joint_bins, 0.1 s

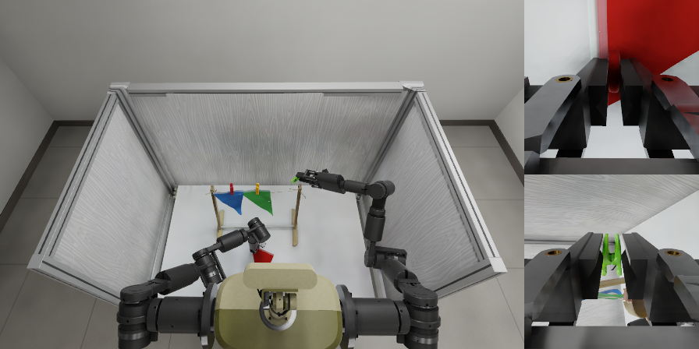R joints -56 85 96 -101 52 94 41, 579 -122 478, 50 71 -49, -12 -50 -86, 15. L joints -120 -114 150 -34 -15 69 57, 420 86 16, 1 0 -100, -91 41 -1, 8. Camera -124 26 1543, 56 2 -83, 1 -100 -1

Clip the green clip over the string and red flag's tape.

129 128 128 128 129 129 127 46 128 128 128 128 128 128 128 0
